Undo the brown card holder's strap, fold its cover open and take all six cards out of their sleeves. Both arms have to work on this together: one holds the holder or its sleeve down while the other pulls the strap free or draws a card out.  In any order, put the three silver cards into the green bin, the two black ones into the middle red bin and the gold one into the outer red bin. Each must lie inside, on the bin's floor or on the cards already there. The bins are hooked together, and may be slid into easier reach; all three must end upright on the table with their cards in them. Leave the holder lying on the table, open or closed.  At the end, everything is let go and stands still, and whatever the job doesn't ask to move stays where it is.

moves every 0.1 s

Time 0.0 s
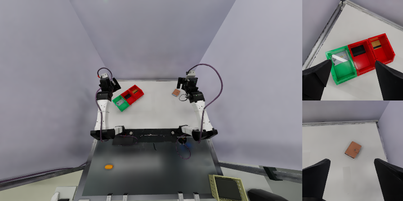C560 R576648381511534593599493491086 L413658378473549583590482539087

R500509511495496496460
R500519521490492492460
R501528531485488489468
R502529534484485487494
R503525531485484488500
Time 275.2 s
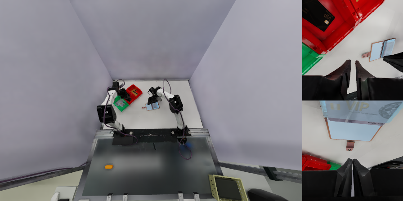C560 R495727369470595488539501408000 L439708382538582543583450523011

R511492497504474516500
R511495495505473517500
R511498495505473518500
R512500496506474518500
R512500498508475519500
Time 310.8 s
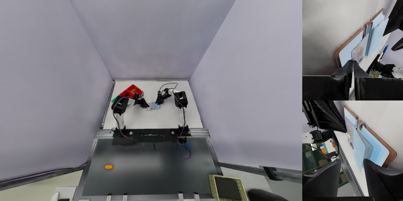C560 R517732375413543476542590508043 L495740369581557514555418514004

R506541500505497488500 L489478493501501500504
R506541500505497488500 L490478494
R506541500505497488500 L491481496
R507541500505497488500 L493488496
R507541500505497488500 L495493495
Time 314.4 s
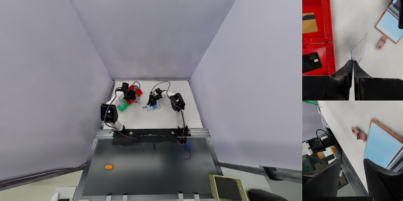C560 R493729368417550476549586511044 L456713381551578535571485431003

R493526505 L459486508512516525500
R494519503 L458485508511517525500
R495514502 L458486507510517526500
R499503502501500499500 L458491504507518526500
R502492503501500497500 L459494503504519525500
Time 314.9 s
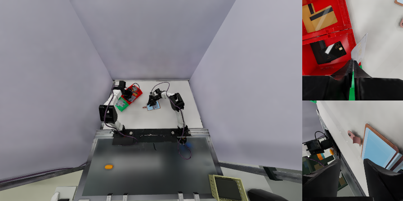C560 R493732369417551477549586511044 L443709382539585536555510417003

R513488505501500497500 L459495503502520525500
R523483508501500497500 L460499502500520525500
R534481513503500498500 L461505499497520524500
R543480518505500499500 L463508497495520523500
R536481516506500500500 L470506498495516518500
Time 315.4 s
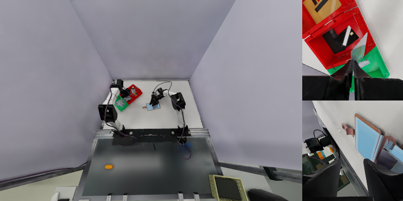C560 R502731371419554476554584507044 L432707382528591530530521407003

R534486513506498500500 L469504499494516518500
R533491510506497499500 L466504498493517519500
R533499511506497499460 L464504497493519520500
R533507511505498499460 L465505495492518519500
R530513510504498498469 L469505494492516517500
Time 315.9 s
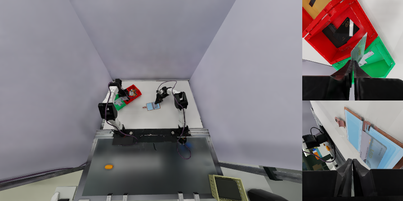C560 R514729374420555478554583511000 L423708382518596522506521402003

R519512506502498499500 L473503494492517516500
R510510503501498499500 L475501494492517514500
R504507502 L477500494492516513500
R503505503 L481501495493511511500
R503505503 L483502495493509510500
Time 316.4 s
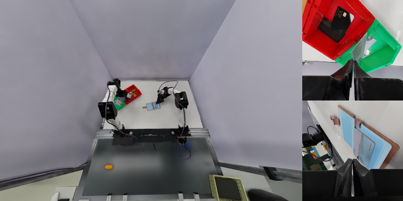C560 R517731375420556478555583513000 L417707380511598515486516402003

R503505503 L484502495493509509500
R503504503 L483501495493509509500
R502503503 L482501495493509509500
R502501502 L482501495492509510500
L485501496493507508500
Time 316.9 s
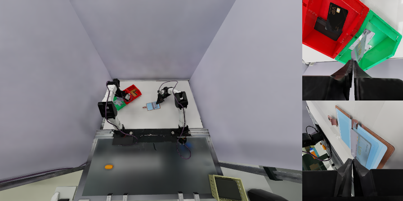C560 R517732375420556478555583513000 L414707379507599511475512404003

L488502496494504507500
L490502496495502506500
L491502496495500505500
L492502497496500505500
L492502497496499505500
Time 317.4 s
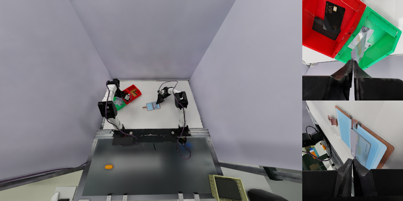C560 R517732375420556478555583513000 L413707379505600508471509405003

L493502498497499504500
L495502499497499503500
L497501499
hold
hold
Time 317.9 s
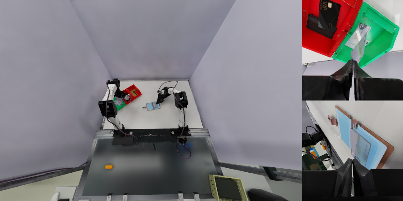C560 R517732375420556478555583513000 L411708379501600505471505404003

hold
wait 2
R499505499 L492500497502502506500
R497511498500502500500 L483501493504505513500
R498514498 L479508492504506515500
R498517497 L479509494506506515500
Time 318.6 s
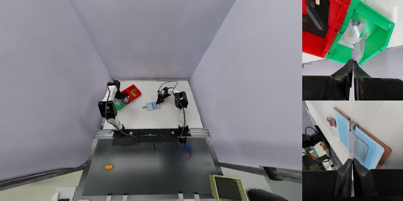C560 R517734375420556479555583513000 L408711375493600503469501405003

R498512497 L485518502507505511500
R498510498 L490530505507503507500
R499509496 L494524507506502504500
R504520495499500495500 L496526509506502503500
R508531494500500491500 L496526511506502502500
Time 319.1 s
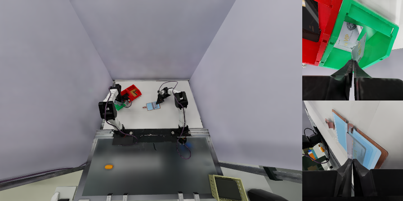C560 R517736376421557480556582515000 L405720374487599506467502406003

R512541494501499487500 L497530507505502502500
R515546494501499485500 L498528506503502502500
R514542494501499486500 L498518507503501502500
R514542493501499486500 L498511507503501501500
R514541493501499486500 L499507504502501501514
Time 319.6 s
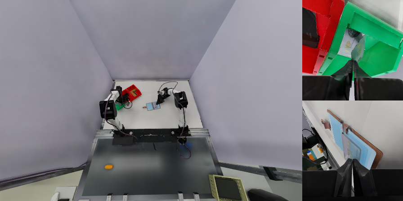C560 R518737376421558480557581514000 L405727376486599509466504406004

R514541493501499486500 L499506501501501501514
R514542493501499486500 L499506499500501501512
R514541493501498486500 L499506498
R514542493501498486500 L499505499
R514542493501498486500 L500503500
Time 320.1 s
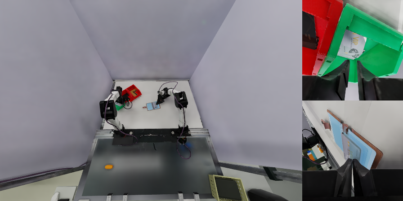C560 R518737376421558480557581514000 L404728375485598509466504406016

R514541493501498486500 L500496501
R514541493501498486500 L501492499
R514541493501498486500 L502480498
R514541493501498486500 L503468498
R514541493501498486500 L503454499
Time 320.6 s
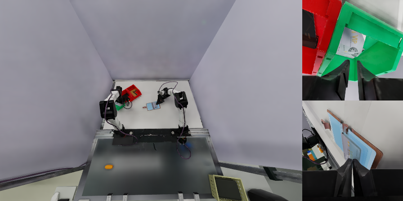C560 R518737376421558480557581514000 L404726375485599508466503406016

R514541493501498486500 L504444500
R514541493501498486500 L512453500505495497500
R514541493501498486500 L519466499508488493500
R514541493501498486500 L525480500511482490500
R514541493501498486500 L530485504513479487500
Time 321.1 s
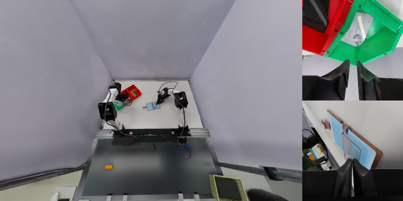C560 R518737376421558480557581514000 L407715377486598513475510404016

R514541493501498486500 L534487508515478485500
R514541493501498486500 L535488509516477484500
R514541493501498486500 L537489509515476482500
R514541493501498486500 L539490509514476481500
R514541493501498486500 L540490510514476479500
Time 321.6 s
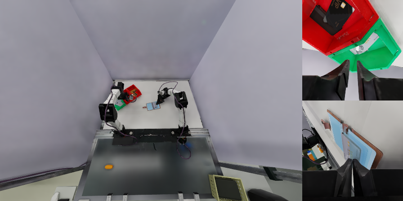C560 R518737376421558480557581514000 L417713380495597524502524403016

R514541493501498486500 L540490509514476479500
R514541493501498486500 L542489508513476477500
R514541493501498486500 L544488509512477476500
R514541493501498486500 L545488509511478475500
R514541493501498486500 L546489508511478474500
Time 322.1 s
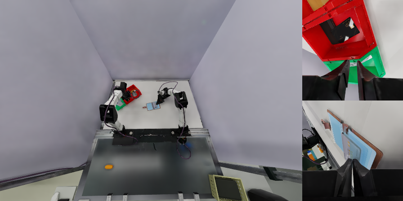C560 R518737376421558480557581514000 L429714381506594534532531410016

R514542493501498486500 L548491507508478473500
R514541493501498486500 L549491506506479473500
R514541493501498486500 L551493507504479472500
R514541493501498486500 L552497506502480472500
R514541493501498486500 L553500504500480472500
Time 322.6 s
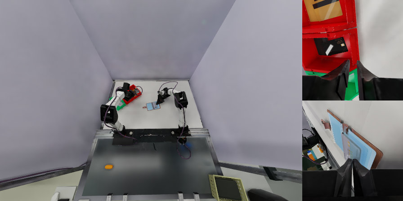C560 R518737376421558480557581514000 L443715382519590540559522422016

R514542493501498486500 L553501504499480472500
R514542493501498486500 L554504503496481472500
R514541493501498486500 L554506502494481472500
R514541493501498486500 L555508502492482473500
R514541493501498486500 L555509500491482473500
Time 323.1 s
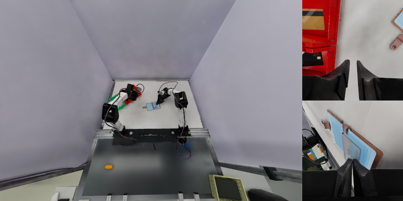C560 R518737376421558480557581514000 L458719381532586539578500437016

R514542493501498486500 L555508499490483473500
R514541493501498486500 L555507498489483474500
R514541493501498486500 L555506498488483474500
R514541493501498486500 L555506497487483475500
R514542493501498486500 L554507495485484475500
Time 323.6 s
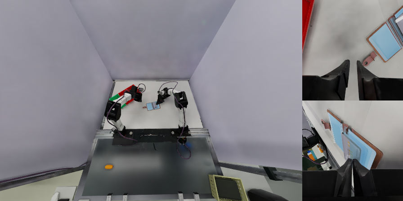C560 R518737376421558480557581514000 L473726379543583534586473457016

R514541493501498486500 L553506494484484476500
R514541493501498486500 L552506493483485477500
R514541493501498486500 L552505492483485477500
R514541493501498486500 L552505491482485478500
R514541493501498486500 L551505490481485479500
